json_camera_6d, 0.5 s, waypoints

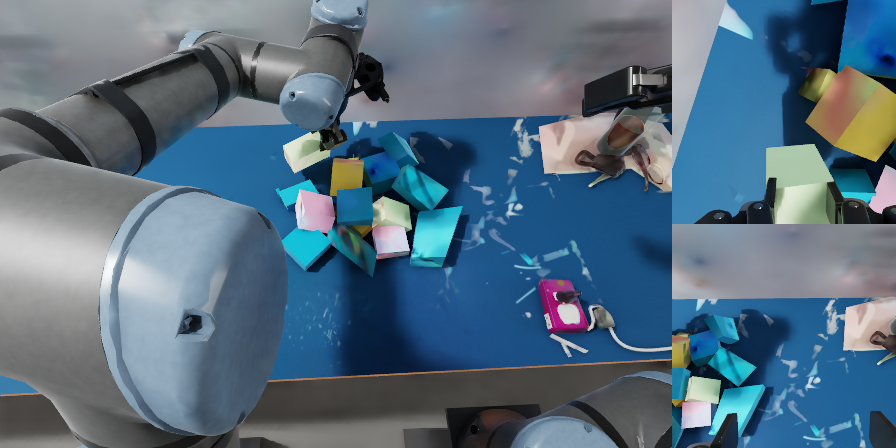R 328 -134 461, -1 -4 100, 100 -4 1, 88. L -31 -172 818, -12 38 92, 45 84 -29, 35. Camera 774, 1 -45 -89
{"right": {"position": [0.328, -0.134, 0.461], "rotation": [-0.039, -0.998, -0.041, 0.999, -0.039, 0.006], "gripper": 0.088}, "left": {"position": [-0.031, -0.172, 0.818], "rotation": [0.884, -0.378, 0.277, 0.452, 0.844, -0.289], "gripper": 0.035}}

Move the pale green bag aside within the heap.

{"right": {"position": [0.328, -0.134, 0.461], "rotation": [-0.039, -0.998, -0.041, 0.999, -0.039, 0.006], "gripper": 0.088}, "left": {"position": [-0.055, -0.176, 0.843], "rotation": [0.849, -0.378, 0.369, 0.514, 0.754, -0.409], "gripper": 0.022}}
